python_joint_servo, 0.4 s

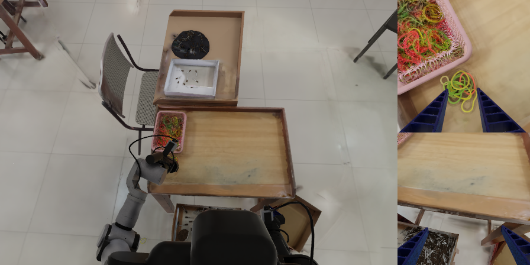R joints 49 -22 15 -143 -7 30 -88, 238 -212 104, 80 14 -58, 18 -98 0, 103. L joints -24 24 -12 -96 27 72 96, 470 171 54, 49 -23 -84, -48 -88 -4, 43. Camera 73 36 1221, 42 1 -91, 2 -100 0
right.servo_j([0.848, -0.388, 0.255, -2.489, -0.123, 0.515, -1.543])
right.gripper.move(0.103)
left.servo_j([-0.425, 0.423, -0.217, -1.675, 0.477, 1.262, 1.679])
left.gripper.move(0.043)

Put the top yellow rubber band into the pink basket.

left.servo_j([-0.473, 0.416, -0.230, -1.590, 0.486, 1.249, 1.709])
